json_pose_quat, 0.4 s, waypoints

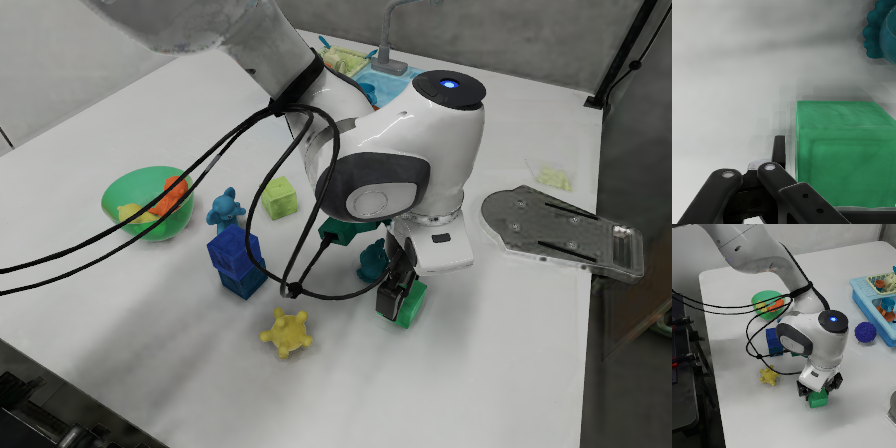R 567 -317 31, -2 0 -100, 99 -13 -2, 67. Camera 214 -369 556, 63 29 -72, 43 -90 1
{"arm": {"position": [0.567, -0.317, 0.031], "rotation": [0.007, -0.751, -0.660, 0.005], "gripper": 0.067}}

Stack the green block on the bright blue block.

{"arm": {"position": [0.569, -0.318, 0.031], "rotation": [0.002, -0.755, -0.656, 0.002], "gripper": 0.009}}
